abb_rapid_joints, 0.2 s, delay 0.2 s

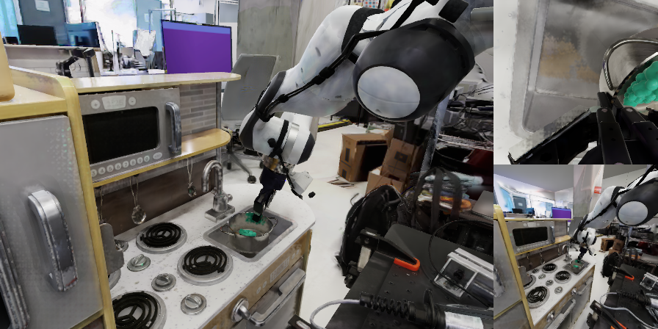R joints 0 82 -32 -64 69 133 -75, 704 -225 21, 20 20 -96, -33 94 12, 6. Camera 231 396 492, 60 -71 -36, -75 -66 4
MoveAbsJ [0.3,81.7,-32.3,-64.4,69.5,133.1,-75.0], vmax, fine, tool0;
g_MoveTo 6.3;

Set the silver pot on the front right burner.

MoveAbsJ [9.1,68.3,-35.4,-80.8,69.0,133.3,-74.5], vmax, fine, tool0;
g_MoveTo 0.0;
